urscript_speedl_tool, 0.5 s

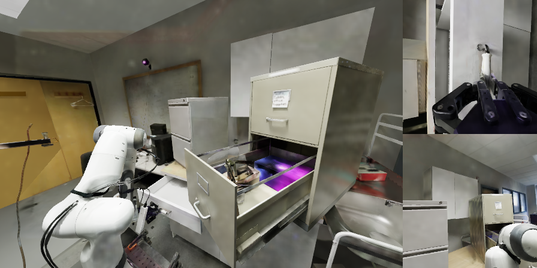R -321 723 747, 69 43 59, -22 89 -39, 12. Camera 639, -1 24 97, 100 5 0

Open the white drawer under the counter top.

speedl(in_tool([0.000, 0.001, -0.001, 0.00, 0.01, 0.00]), a=5)
rq_move(132)
